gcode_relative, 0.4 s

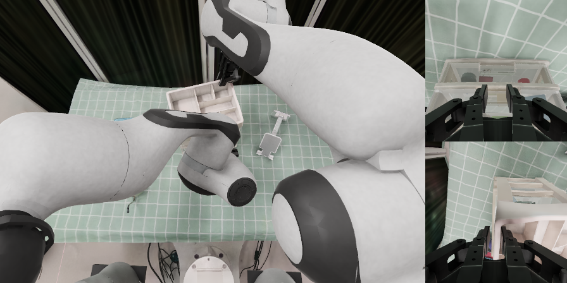R 630 -61 247, -9 26 -96, -95 -32 0, 16. L 432 -44 98, 56 19 -81, -32 95 0, 26. Camera 166 -40 848, 38 0 -93, 3 -100 1

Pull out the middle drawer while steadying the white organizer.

T1 G91 G1 X-0.8 Y0.3 Z-0.1 A0.1 B0.3 C0.0 S0.5
T2 G91 G1 X9.5 Y4.4 Z-4.4 A0.1 B0.0 C-0.6 S26.6
